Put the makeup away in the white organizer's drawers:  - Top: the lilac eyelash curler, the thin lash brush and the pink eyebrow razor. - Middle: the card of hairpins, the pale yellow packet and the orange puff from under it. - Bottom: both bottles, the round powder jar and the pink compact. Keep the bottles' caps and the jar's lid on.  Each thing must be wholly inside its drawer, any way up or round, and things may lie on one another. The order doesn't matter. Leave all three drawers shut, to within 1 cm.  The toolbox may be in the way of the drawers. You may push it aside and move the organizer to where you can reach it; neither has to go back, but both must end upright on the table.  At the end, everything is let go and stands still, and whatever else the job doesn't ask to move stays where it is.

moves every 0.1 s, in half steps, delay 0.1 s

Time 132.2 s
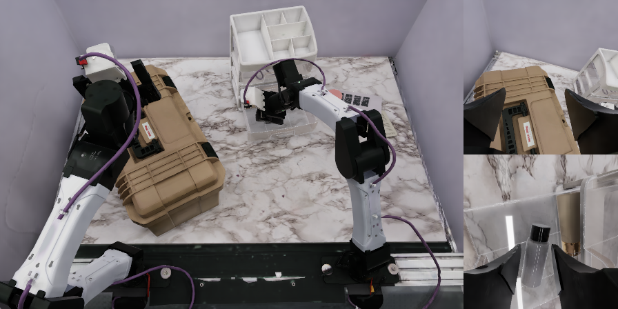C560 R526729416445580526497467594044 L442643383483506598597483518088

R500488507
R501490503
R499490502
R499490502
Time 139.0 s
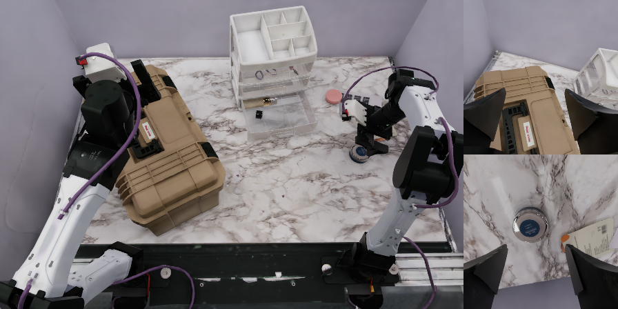C560 R602721386470595510518495598084 L442643383483506598597483518088

R495546482486496503500
R495544482486496503500
R495544479485496504500
R494540481486496503500
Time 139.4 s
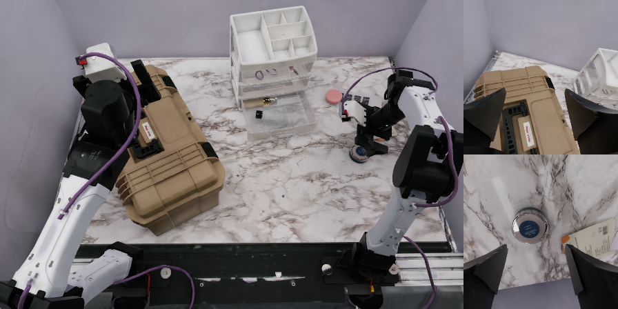C560 R602722386470595509518496598084 L442643383483506598597483518088

R495528487489498502500
R497510493
hold
R500496500
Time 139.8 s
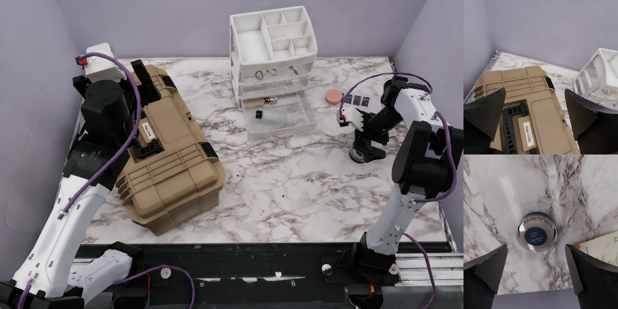C560 R602727384469595504517502599084 L442643383483506598597483518088

R499496502
R499496502
R501496503
R501496503
R501496503
R501496503
R501496503
R501496503
R499496502
R501496503
R499496502
R499496502
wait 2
R497510498
R495524494
R495538494
R494550491
R495550494
R496550495
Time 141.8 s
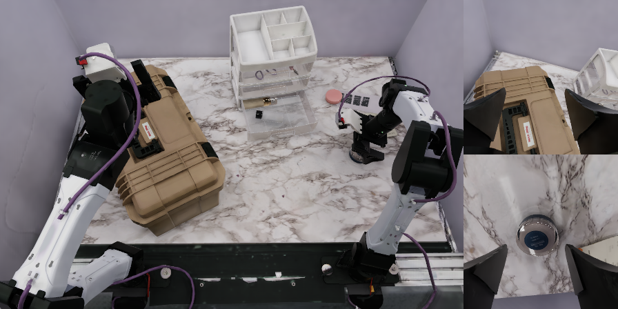C560 R601730384469595504517501599084 L442643383483506598597483518088

R496544495
R496540492
R496534492
R496528492
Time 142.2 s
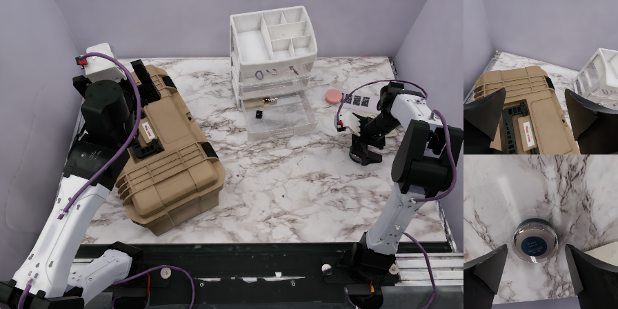C560 R601733385470595506517500599084 L442643383483506598597483518088

R495528489496500502460
R495526487494500501460
R495526487494500501460
R495526487494500501460
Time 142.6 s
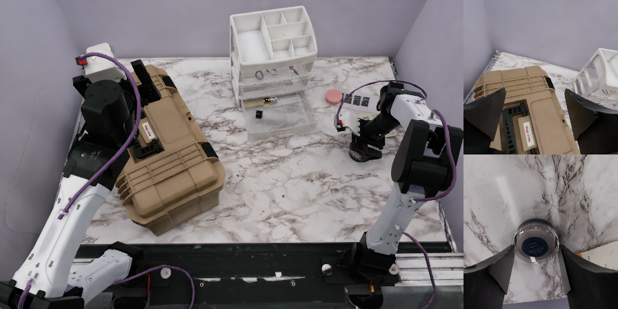C560 R602733385470595506517499599061 L442643383483506598597483518088

R495526487494500501460
R495526487494500501460
R495516487
R495506487
R497484486
R497462486
R504432488
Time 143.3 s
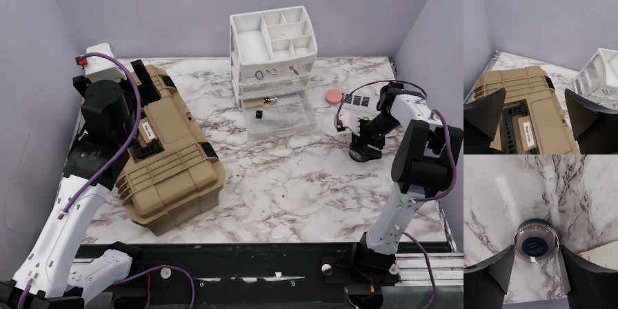C560 R601733385470595505517500599061 L442643383483506598597483518088

R507406493
R509418494
R506442487
R505466482
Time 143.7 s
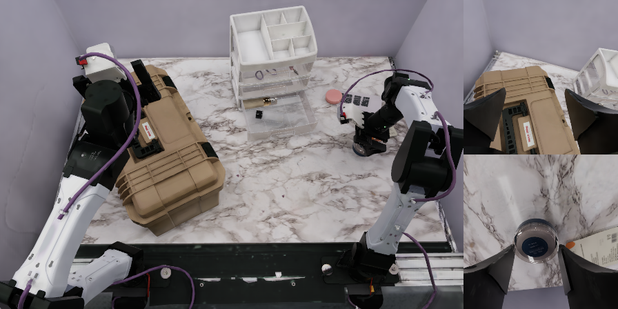C560 R602724386470595504517501599061 L442643383483506598597483518088

R505476486
R507478493
R508478496
R507478497
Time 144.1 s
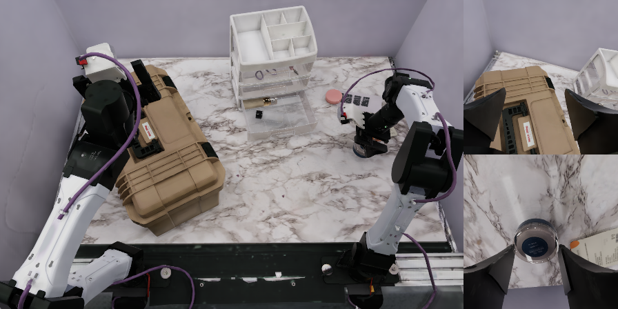C560 R601723384469595502516503599061 L442643383483506598597483518088

R504482501
R503488502
R502496504
hold
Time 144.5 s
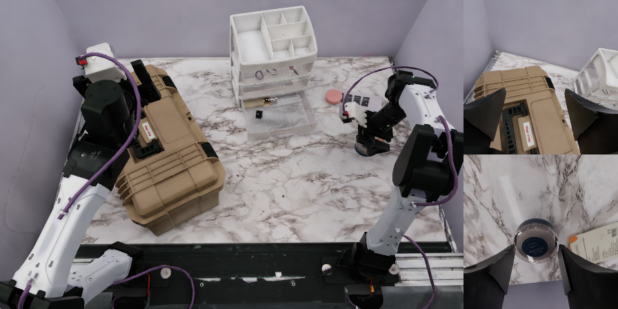C560 R602720384469595504516501599061 L442643383483506598597483518088

R501504503
R499504502
R500504500
R500504500
R500504500
R500504500
R500504500
R500504500
R500504500
R500504500
R500504500
R500504500
R500504500
hold
R479490517503494499490
R459478535508488498490
R443464551511484498490
R446472540508486498490
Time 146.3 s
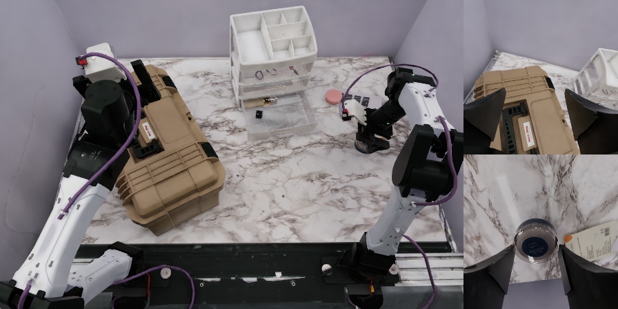C560 R600718386470595507514497599061 L442643383483506598597483518088

R442474538506486499490
R443478534506488499490
R435470545509486497490
R445478535507488497490
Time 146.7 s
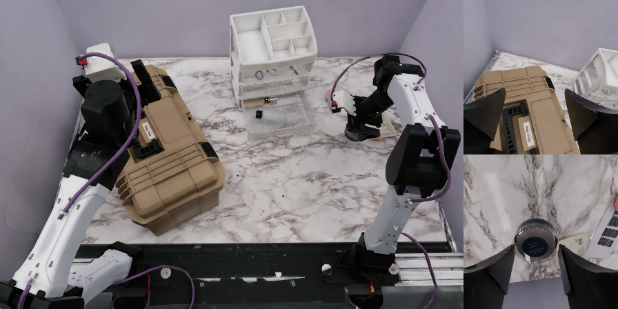C560 R591713395470595510503490599061 L442643383483506598597483518088

R443480536509490497490
R444484539509492497490
R433482548512490496490
R443486541511492498490
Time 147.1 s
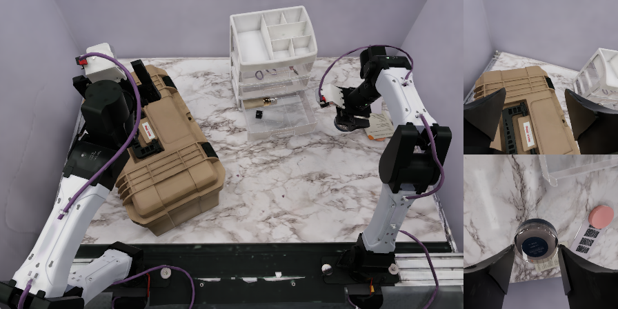C560 R583709400471595514495484599061 L442643383483506598597483518088

R439490543512492496490
R438494547512494496490
R425494560518492495490
R436496551516494499490
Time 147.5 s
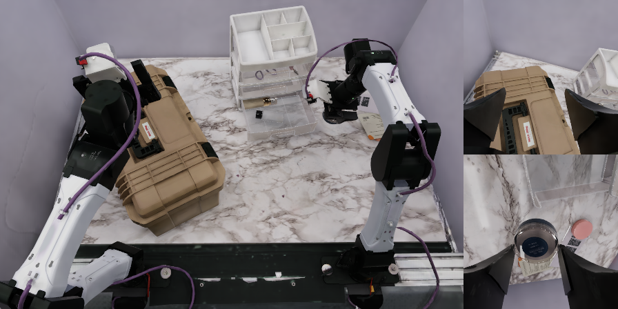C560 R574708406471594517487479597061 L442643383483506598597483518088

R436500548514496497490
R435502552516496499490
R423504563518496498490
R434506547516496499490
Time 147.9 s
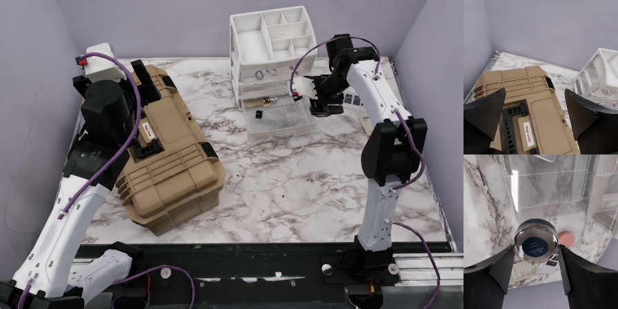C560 R564708412472594520482474595061 L442643383483506598597483518088

R435514545514494497490
R437522549517492497490
R452516545516496499490
R462534537512498501490
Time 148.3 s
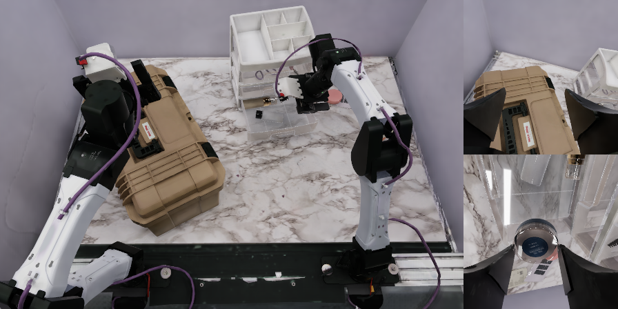C560 R556712416472593522476471593061 L442643383483506598597483518088

R478542531509500501490
R487536525509502501490
R490552518
R491556516
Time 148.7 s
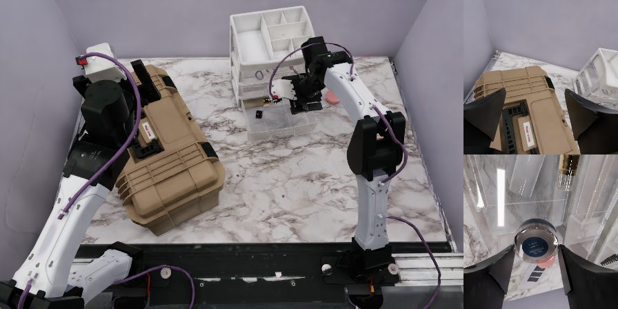C560 R554716419472593525475468591061 L442643383483506598597483518088

R490554518
R490546518
R491540513
R492534512
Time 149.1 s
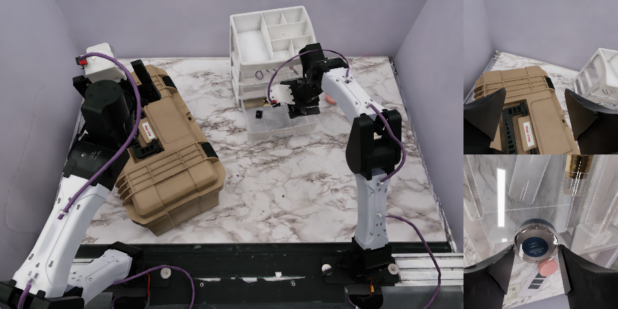C560 R554721420472593525475468591061 L442643383483506598597483518088

R492532512
R493530510
R493534510
R493536507
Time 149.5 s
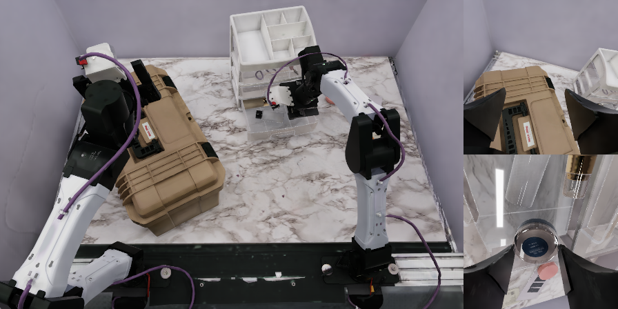C560 R554724421471592526475467591061 L442643383483506598597483518088

R493532507
R494528505
R494522505500502500514
R495520504500502500510
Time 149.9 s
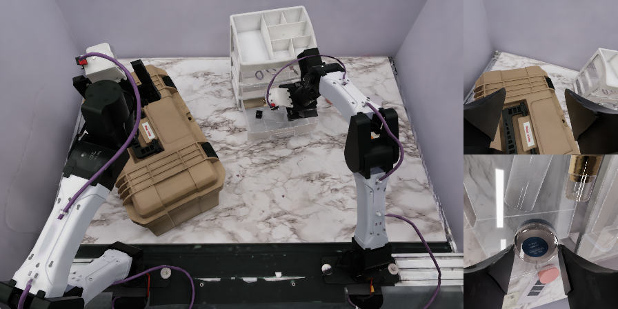C560 R554726421471592526475467591061 L442643383483506598597483518088

R495518504500502500510
R495516504
R495516504
R495516504
